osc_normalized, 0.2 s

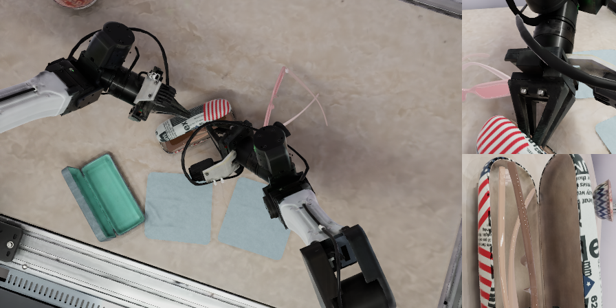R 346 5 44, 29 85 -44, 40 31 86, 12. L 344 59 115, -9 -94 -32, -100 10 -1, 0. Camera 165 -94 1125, 13 4 -99, 31 -95 0

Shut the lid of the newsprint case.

[-0.021, -0.043, 0.034, 0.003, -0.002, 0.000, 0.61, 0.000, 0.000, 0.000, 0.000, 0.000, 0.000, 1.00]
